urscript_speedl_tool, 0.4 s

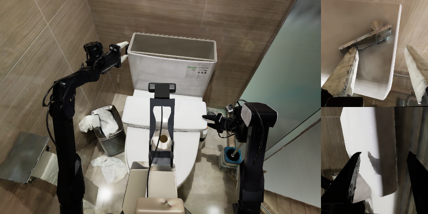R 234 840 476, -80 41 45, 38 91 -15, 57. L -158 633 745, 54 21 81, 9 -98 19, 58. Camera 864, 1 83 55, 100 -1 0

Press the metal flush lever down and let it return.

speedl(in_tool([0.000, 0.000, 0.000, 0.00, 0.00, 0.00]), a=5) # right
rq_move(100) # right
speedl(in_tool([-0.009, 0.031, -0.022, 0.01, -0.01, 0.00]), a=5) # left
rq_move(99) # left
